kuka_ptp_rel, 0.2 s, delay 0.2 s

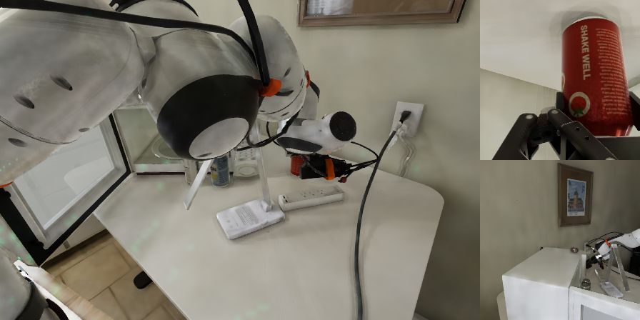R joints -49 62 38 -81 38 156 -103, 791 -210 84, 65 43 -63, -55 83 0, 65. Camera 12 -407 519, 75 43 -50, 47 -88 -5

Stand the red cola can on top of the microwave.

PTP_REL {A1 0.82, A2 -3.66, A3 0.04, A4 -0.61, A5 -0.80, A6 -0.88, A7 3.98}
GRIP(65.3)
